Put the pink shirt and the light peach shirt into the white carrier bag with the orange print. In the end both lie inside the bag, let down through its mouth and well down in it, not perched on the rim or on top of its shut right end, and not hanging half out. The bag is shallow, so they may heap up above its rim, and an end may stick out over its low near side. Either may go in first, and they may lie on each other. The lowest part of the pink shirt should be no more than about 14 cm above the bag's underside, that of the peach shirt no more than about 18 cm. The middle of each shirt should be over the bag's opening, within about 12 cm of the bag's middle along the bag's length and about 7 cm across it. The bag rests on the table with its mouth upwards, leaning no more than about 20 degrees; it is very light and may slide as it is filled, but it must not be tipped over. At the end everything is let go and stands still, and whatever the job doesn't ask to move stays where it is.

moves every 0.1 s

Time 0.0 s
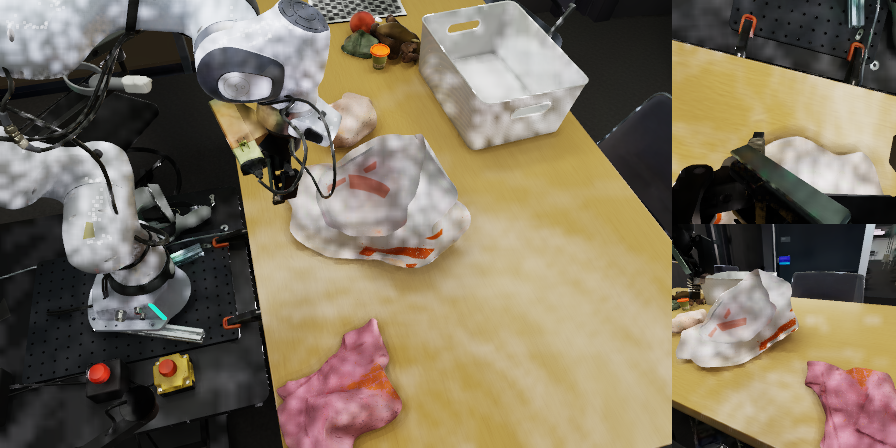C555 R469669388475597499456490589087e372582360

R504498490500503499461
R508497479499505499461
R518494457499512497464
R526492437498517496473
R534492422497524494482
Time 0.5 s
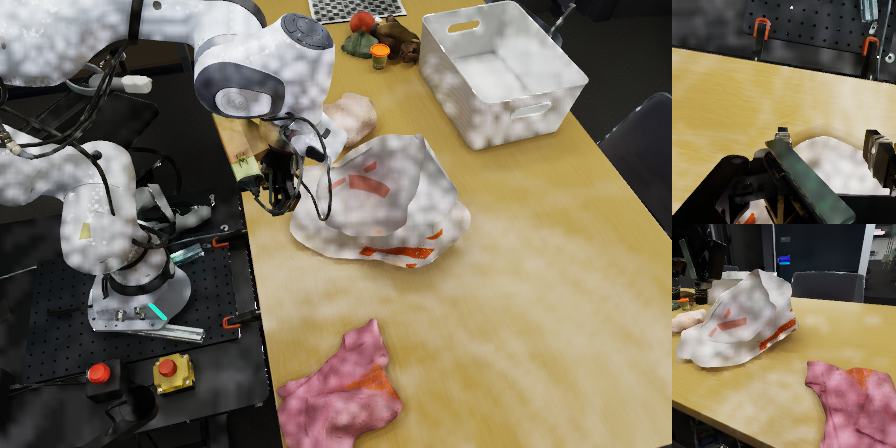C555 R473669377477597501466492594052e372582361

R539493414496528493491
R541497412495532493500
R543500411495535493500
R544505411495537494500
R544508410494537494500
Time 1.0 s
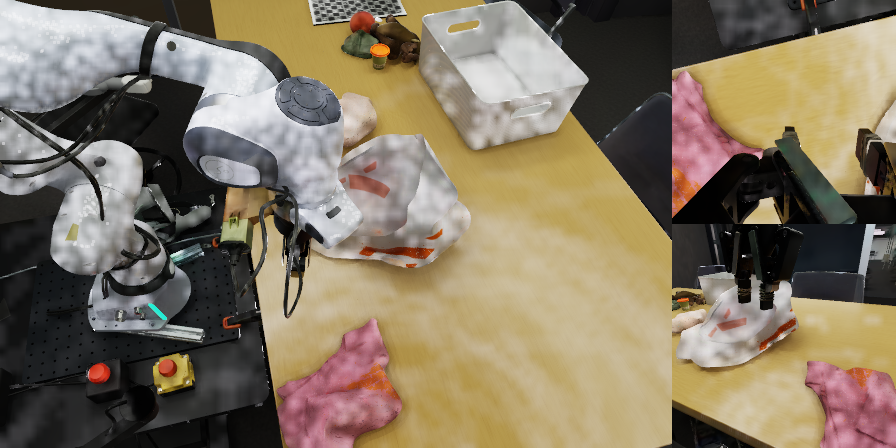C555 R484668348488599504501496600047e375581364

R544513409494536495500
R544516409494535495500
R541519416495531496500
R538521422495528497500
R531520439496521498500
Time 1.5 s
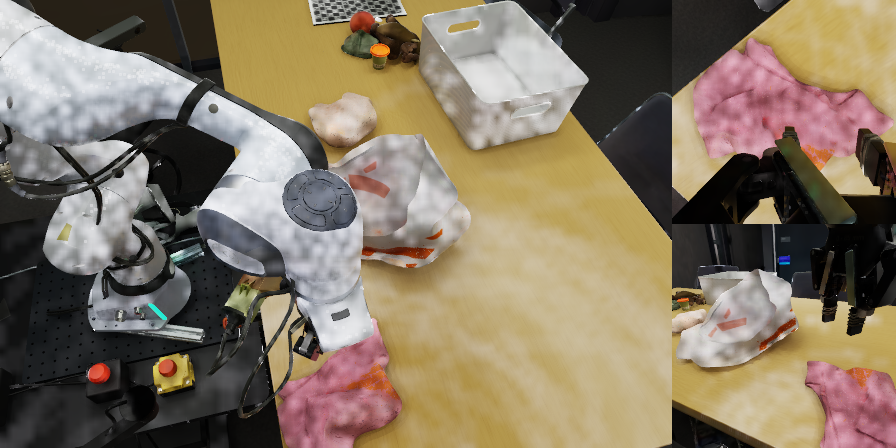C555 R498675315499600501544499590047e392577363

R527517453498516498500
R520510472499510499500
R514504484500506499500
R510499491500504499500
R508497495500503499500
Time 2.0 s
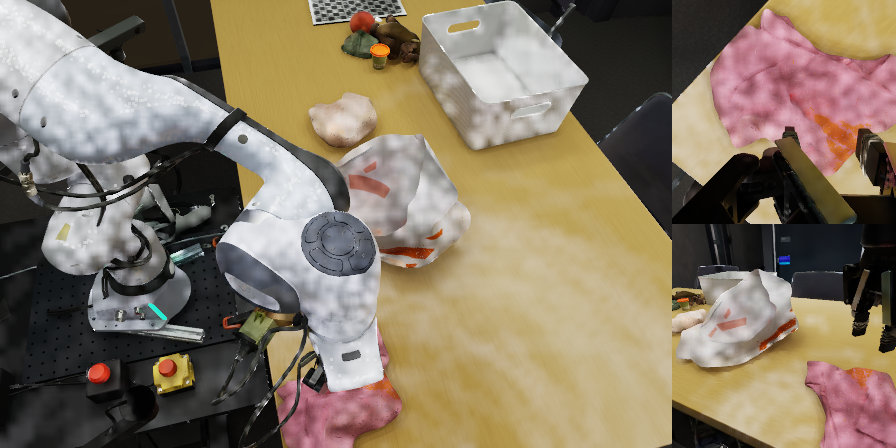C555 R502679307499600500552501585047e401577361

R507496495
R506497496
R505498496
R504499497
R502501498
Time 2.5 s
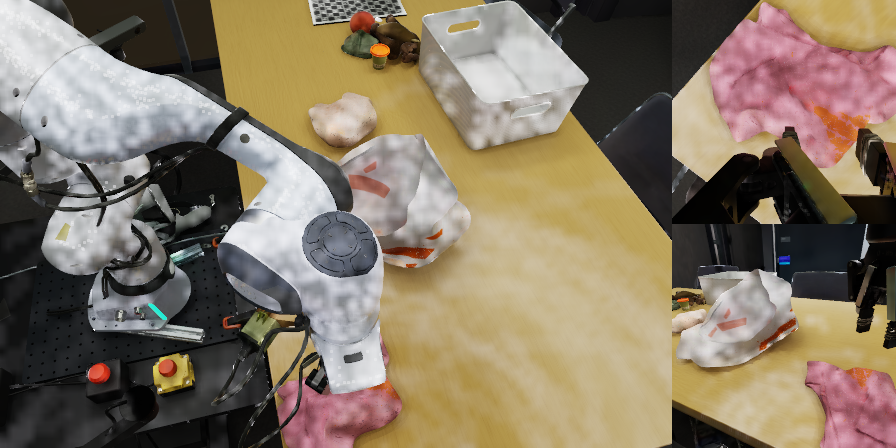C555 R504678306500600500554500584047e402577361

hold
hold
hold
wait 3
R499508501
R499517502
